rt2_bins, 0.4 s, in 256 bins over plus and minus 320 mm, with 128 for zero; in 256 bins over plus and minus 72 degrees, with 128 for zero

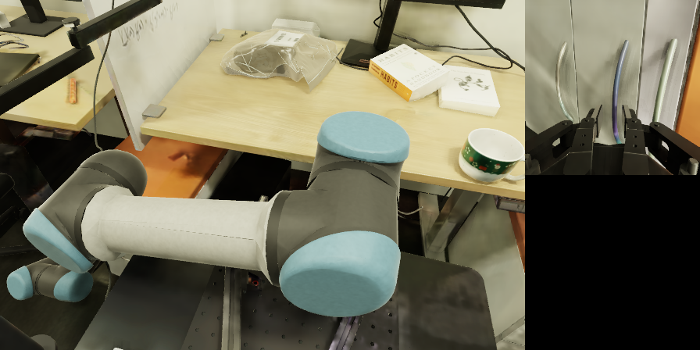R 658 -174 115, -24 -80 -54, -12 -53 84, 24. Camera 82 366 1053, 10 -70 -71, -99 -14 0

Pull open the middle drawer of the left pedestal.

0 126 122 124 128 128 128 183
